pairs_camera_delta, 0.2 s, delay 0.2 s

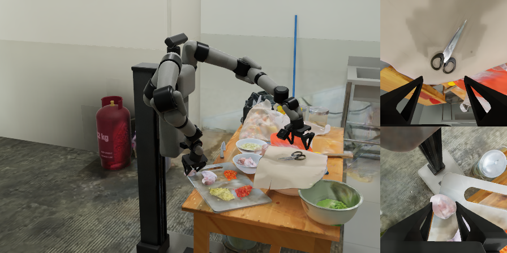R 4 208 1880, -20 76 62, 85 -18 50, 47. L 484 80 1818, 20 89 41, -55 -24 80, 86. Base. Camera 865, 0 -94 -34

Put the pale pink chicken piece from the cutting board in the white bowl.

R: position x=+9 y=-44 z=-15 rotation rx=-0.2 ry=+0.0 rz=-0.4 grip=-5 | L: position x=+0 y=+0 z=+0 grip=+1 | base forward=+0 left=+0 turn_left=+0.0
